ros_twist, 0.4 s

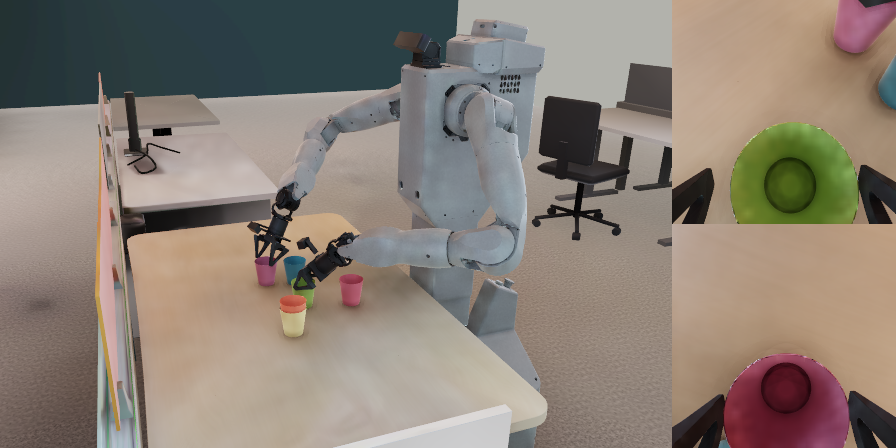R 593 -130 92, 45 16 -88, 35 -94 1, 76. L 520 72 90, 52 -52 -68, -71 -71 0, 88. Camera 997 1707 897, -32 -88 -34, -94 34 0

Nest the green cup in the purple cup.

right_twist: {linear: {x: -0.001, y: 0.000, z: -0.004}, angular: {x: 0.01, y: 0.00, z: 0.00}}
right_gripper: {position: 0.090}
left_twist: {linear: {x: -0.001, y: 0.000, z: -0.001}, angular: {x: -0.01, y: 0.00, z: 0.00}}
left_gripper: {position: 0.076}
